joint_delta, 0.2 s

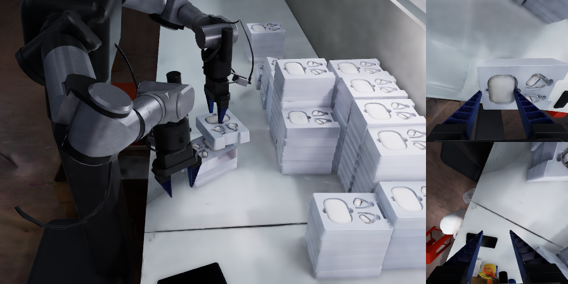R joints -45 -83 62 -138 -62 75 -139, 231 -269 152, 1 1 -100, 86 51 1, 63. L joints -61 40 -55 -97 68 87 7, 353 69 143, 2 -11 -99, 33 -94 11, 72. Camera 266 -1056 935, 5 78 -62, 100 -7 0

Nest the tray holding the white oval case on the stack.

R500500500500500500500501 L458491448510524473634490
